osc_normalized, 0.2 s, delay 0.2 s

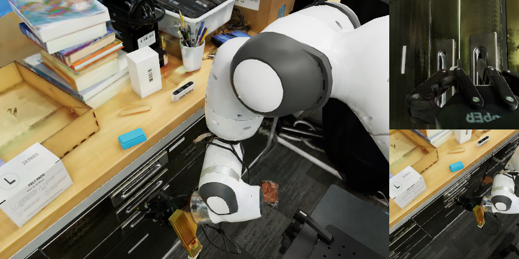R 565 141 127, 74 51 -44, 50 2 87, 27. Camera 165 355 935, 47 -50 -73, -73 -69 0

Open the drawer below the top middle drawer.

[0.058, -0.002, -0.015, 0.002, -0.004, -0.001, 0.36]
